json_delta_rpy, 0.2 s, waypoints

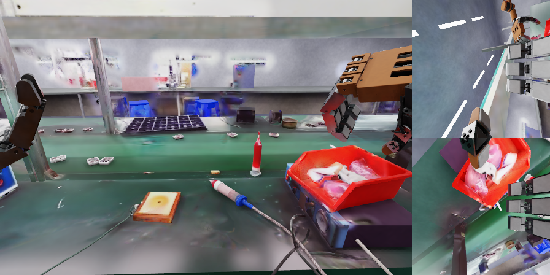R 469 -365 213, 5 -46 -89, -98 16 -14, 68, tips -131 -46 138, -171 -124 132, -147 -153 130, -122 -178 117. L 390 354 362, 35 -27 90, -15 -96 -23, 69, tips -133 53 134, -161 132 129, -136 160 129, -111 184 117. Base. Camera 72 1 364, 94 0 -35, 0 -100 0

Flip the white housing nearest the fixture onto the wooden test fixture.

{"right": {"position": {"x": 8.0, "y": 34.5, "z": -4.3}, "rotation": {"roll": 3.5, "pitch": 1.1, "yaw": 1.6}, "grip": 0.59, "thumb": {"thumb_x": 0.1, "thumb_y": 0.2, "thumb_z": 0.1}, "index": {"index_x": 0.1, "index_y": 0.1, "index_z": 0.0}, "middle": {"middle_x": 0.4, "middle_y": 0.3, "middle_z": 0.1}}, "left": {"position": {"x": -0.1, "y": 0.0, "z": 0.0}, "grip": 0.56, "thumb": {"thumb_x": -0.2, "thumb_y": -0.3, "thumb_z": 0.2}, "index": {"index_x": 0.5, "index_y": -0.4, "index_z": 0.1}, "middle": {"middle_x": 0.2, "middle_y": -0.2, "middle_z": 0.0}, "ring": {"ring_x": 0.6, "ring_y": -0.6, "ring_z": 0.2}}, "base": {"forward": 0.0, "left": 0.0, "turn_left": -0.1}}
